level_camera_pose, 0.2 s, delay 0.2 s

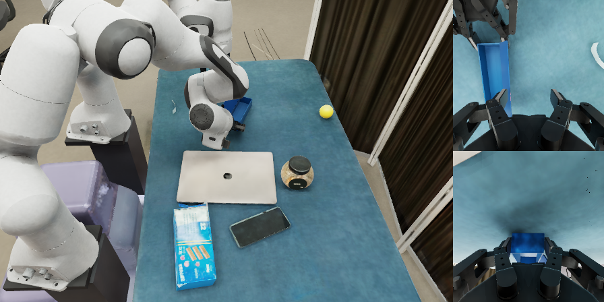R 20 823 873, 26 71 65, -93 0 37, 52. L -26 738 985, 0 100 0, -93 0 37, 69. Camera 847, 0 74 67, 100 0 0
R505706468526571565407500537052 L494684496500600500407500537069

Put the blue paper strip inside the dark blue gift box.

R505706468526571565407500537051 L486686497497600494404499528025
